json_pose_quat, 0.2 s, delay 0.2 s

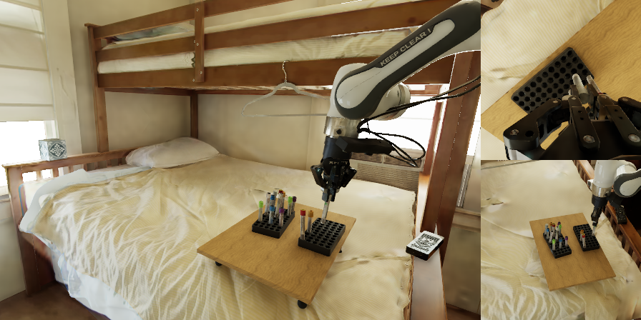R 503 -56 368, 6 6 -100, 47 88 8, 16. Camera 194 599 617, 69 -69 -22, -70 -71 3
{"arm": {"position": [0.503, -0.056, 0.368], "rotation": [0.021, 0.241, 0.970, 0.036], "gripper": 0.016}}

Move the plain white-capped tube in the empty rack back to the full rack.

{"arm": {"position": [0.594, -0.020, 0.424], "rotation": [0.003, 0.244, 0.970, 0.008], "gripper": 0.000}}
